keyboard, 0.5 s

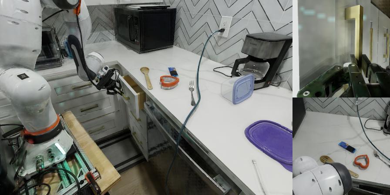R -187 563 869, 66 75 5, -69 63 -37, 15. Camera 418, -1 57 82, 100 2 0

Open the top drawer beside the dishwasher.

> a65 s35 x15
